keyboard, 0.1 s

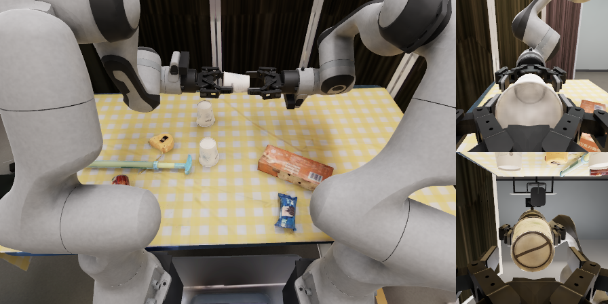R 63 525 747, -100 0 -2, 2 -1 -100, 85. L 2 524 747, 100 6 2, 2 0 -100, 69. Camera 739, -1 76 65, 100 1 0

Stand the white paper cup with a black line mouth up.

R> d15 L> r1 s1 j3
